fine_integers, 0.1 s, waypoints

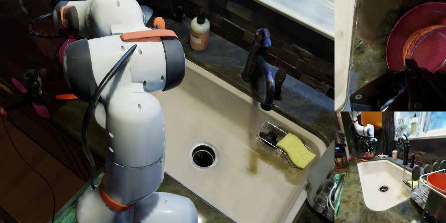R 367 541 80, -4 17 -98, -27 95 18, 3. Camera -112 -182 1098, 38 32 -87, 65 -76 0
36723,54144,8023,4250,-30841,-2769,290

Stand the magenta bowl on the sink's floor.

36407,52485,13504,4283,-30789,-2815,0
